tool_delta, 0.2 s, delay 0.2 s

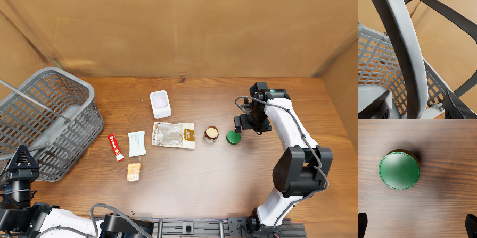R 291 737 336, 0 100 -1, 100 0 2, 92. L -469 522 166, -32 -5 95, 76 -60 22, 47. Camera 858, -1 88 47, 100 1 0

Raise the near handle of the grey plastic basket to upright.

R500500500500500500499 L511497503501502502501
